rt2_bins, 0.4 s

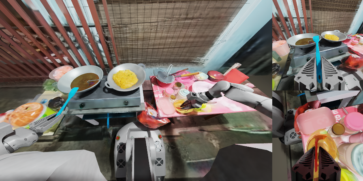R 349 -414 -62, 6 30 -95, 97 -25 -1, 16. L 223 488 171, 83 -25 -50, -29 -96 0, 21. Base. Head 0 54. Camera 55 23 619, 60 -1 -80, -3 -100 -1

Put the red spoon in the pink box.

0 126 128 127 128 128 128 252 128 128 128 128 128 128 222 128 128 128 128 128
